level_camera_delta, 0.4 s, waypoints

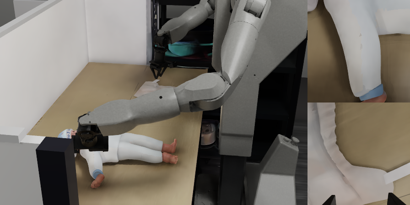R 25 879 2199, -6 100 2, -56 -2 -83, 44. L -239 864 1399, -5 81 59, 100 1 8, 89. Base. Camera 1010, 0 43 90, 100 0 0

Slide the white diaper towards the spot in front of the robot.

R558492609509468513499 L505494486502500498501 B500500500
